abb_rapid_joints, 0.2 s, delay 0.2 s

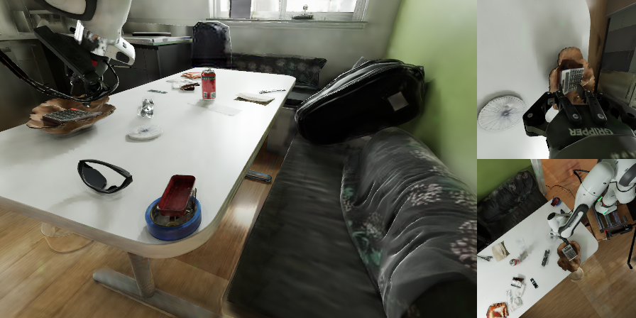R joints 0 23 18 -125 42 135 -37, 472 256 116, -24 53 -82, -23 79 58, 42. Camera 263 -508 317, 66 55 -51, 65 -76 3
MoveAbsJ [-0.4,22.9,17.5,-124.9,42.3,134.8,-36.6], vmax, fine, tool0;
g_MoveTo 42.4;

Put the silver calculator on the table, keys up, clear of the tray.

MoveAbsJ [1.3,27.3,17.8,-122.6,42.4,138.9,-35.5], vmax, fine, tool0;
g_MoveTo 42.1;
